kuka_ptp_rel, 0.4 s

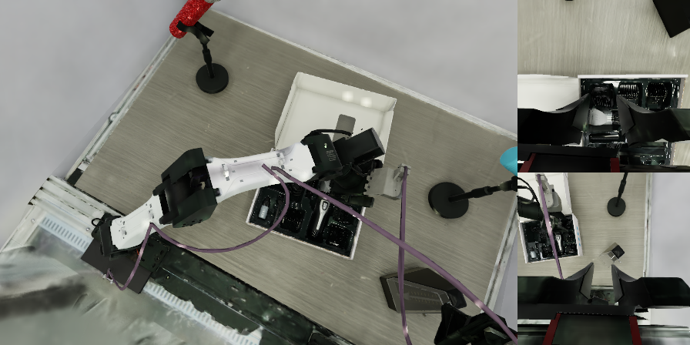R joints -19 46 69 -64 -15 -13, 200 -334 282, 76 1 -65, 1 -100 0, 39. L joints -44 140 123 -38 25 29, 378 -143 70, 7 -67 -74, -99 -14 3, 56. Camera 144 -3 770, 23 13 -97, 47 -88 -1

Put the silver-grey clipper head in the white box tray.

R: GRIP(39.5)
L: PTP_REL {A1 1.46, A2 -4.65, A3 3.33, A4 -6.45, A5 -5.36, A6 -7.28}
L: GRIP(45.5)
